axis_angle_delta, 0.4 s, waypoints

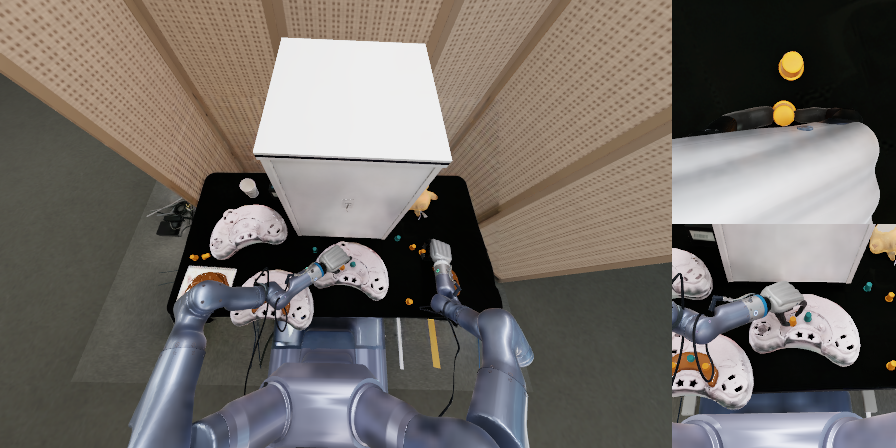R 446 -436 16, 13 32 -94, 93 -36 0, 17, tips 6 102 105, -7 121 136, -14 88 86, -30 82 72, -47 87 67. L 369 -62 53, -22 -25 -94, 75 -66 0, 32, tips -14 105 115, -4 132 140, 8 84 88, 24 83 75, 41 91 65. Camera 222 -24 901, 37 -1 -93, 0 -100 2

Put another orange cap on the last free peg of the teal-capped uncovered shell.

right position: 0.0 0.2 0.4; rotation: -0.28 -0.70 -0.66 0.1; gripper: 0.0
left position: 0.7 1.4 2.8; rotation: -0.01 0.22 0.98 2.5; gripper: 3.9; thumb: 0.0 0.0 -0.1; index: 0.0 -0.1 0.0
